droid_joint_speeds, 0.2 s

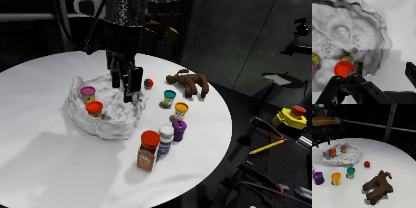R joints 27 22 -3 -118 1 142 -51, 542 249 142, 2 1 -100, -96 27 -1, 66. Camera 278 477 366, 45 -68 -58, -77 -63 14

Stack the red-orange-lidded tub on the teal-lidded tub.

[-0.07, 0.41, 0.03, 0.57, 0.03, -0.18, -0.16, 0.22]
